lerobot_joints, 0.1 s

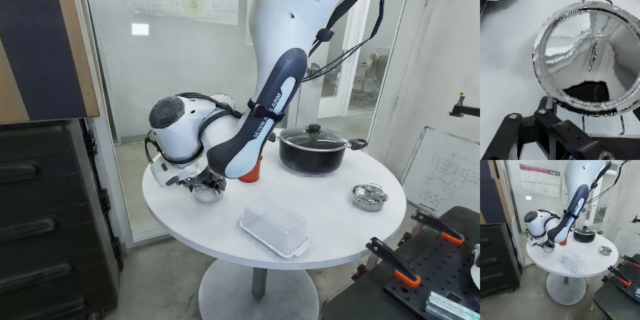R joints 35 48 -3 -99 -53 142 -58, 609 280 38, 38 -38 -84, -70 -71 0, 74. Camera 34 548 449, 74 -50 -44, -55 -83 2
{"j1.pos": 34.6, "j2.pos": 47.7, "j3.pos": -3.3, "j4.pos": -99.4, "j5.pos": -52.8, "j6.pos": 142.2, "j7.pos": -57.9, "grip.pos": 90}

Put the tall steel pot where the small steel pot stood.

{"j1.pos": 34.3, "j2.pos": 49.9, "j3.pos": -3.2, "j4.pos": -96.9, "j5.pos": -52.5, "j6.pos": 142.1, "j7.pos": -58.4, "grip.pos": 84}
